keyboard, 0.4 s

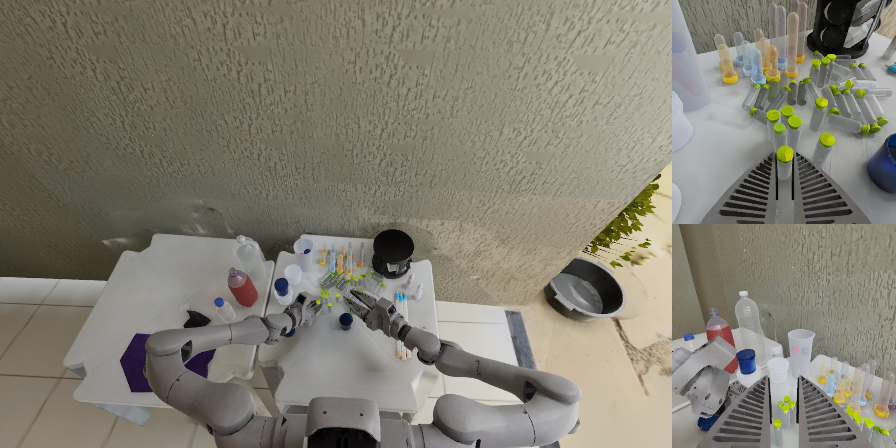R 36 1087 561, -70 26 67, 70 5 71, 31. L -99 1270 617, 38 71 59, 84 0 -54, 17. Camera 1317, -1 76 65, 100 2 0

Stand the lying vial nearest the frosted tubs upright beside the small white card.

R> z2 L> x3
